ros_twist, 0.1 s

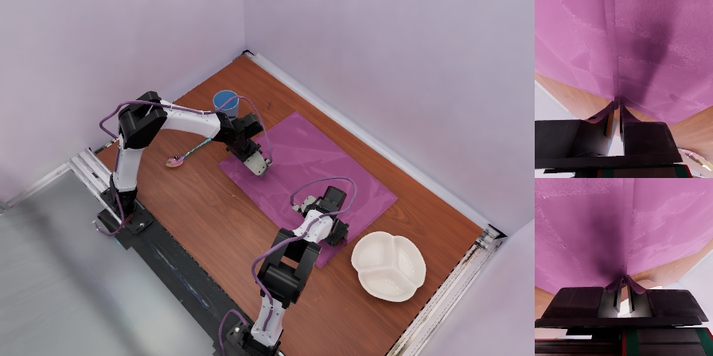R 401 -246 18, 37 -4 -93, 93 -4 38, 9. L 421 200 18, 38 -2 -93, -92 3 -38, 8. Camera -99 -430 1192, 36 36 -86, 71 -71 0

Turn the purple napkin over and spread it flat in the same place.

right_twist: {linear: {x: -0.001, y: -0.003, z: -0.004}, angular: {x: 0.00, y: 0.00, z: 0.00}}
right_gripper: {position: 0.000}
left_twist: {linear: {x: 0.000, y: 0.001, z: -0.006}, angular: {x: -0.01, y: 0.06, z: 0.02}}
left_gripper: {position: 0.000}
